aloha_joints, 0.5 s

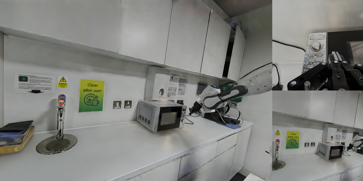R joints -7 -14 0 -142 -6 160 7, 570 -78 201, 54 -13 -83, 17 98 -4, 0. Camera -23 909 462, 86 -51 -9, -50 -86 11
[-0.125, -0.247, -0.008, -2.470, -0.113, 2.797, 0.121, 0.00]

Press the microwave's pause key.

[-0.106, -0.154, -0.064, -2.434, -0.012, 2.944, 0.009, 0.00]
